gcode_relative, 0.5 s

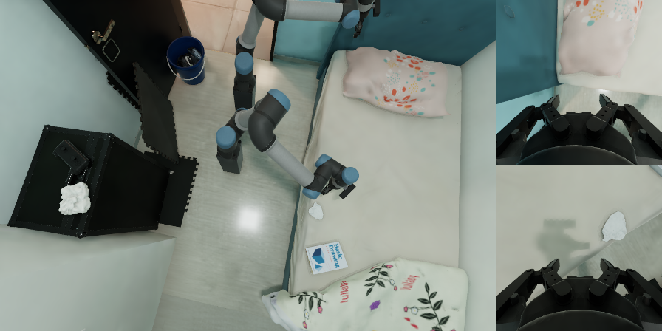R 635 -393 577, -1 -4 -100, -60 -80 4, 85. L 610 511 782, 17 4 -98, 9 -100 -3, 85. Camera 221 -673 1881, -5 23 -97, 98 21 0

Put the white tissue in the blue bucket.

T1 G91 G1 X-12.7 Y-91.2 Z-21.8 A1.5 B-0.2 C-6.1 S85.0
T2 G91 G1 X0.0 Y0.0 Z0.0 A0.0 B0.0 C0.0 S84.9
